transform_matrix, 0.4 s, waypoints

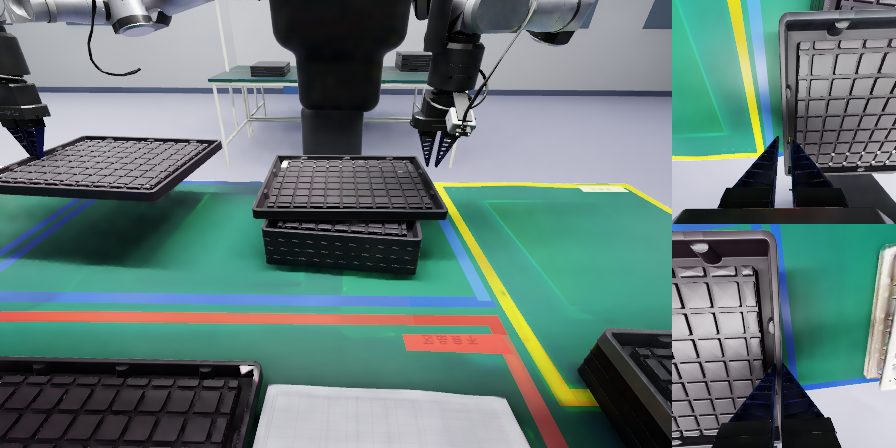R 245 -665 149, 16 -1 -99, -11 -99 -1, 8. L 253 204 143, -1 -3 -100, 0 -100 3, 18. Camera 915 -4 406, -84 0 -54, -1 100 1
right matrix: 0.982 -0.108 0.156 0.245 -0.109 -0.994 -0.005 -0.665 0.156 -0.012 -0.988 0.149; gripper: 0.008
left matrix: 1.000 -0.002 -0.009 0.253 -0.002 -1.000 -0.030 0.204 -0.009 0.030 -1.000 0.143; gripper: 0.018

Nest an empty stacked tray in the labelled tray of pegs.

right gripper: 0.000
left matrix: 1.000 0.005 -0.002 0.255 0.005 -0.992 -0.123 0.212 -0.003 0.123 -0.992 0.163; gripper: 0.017
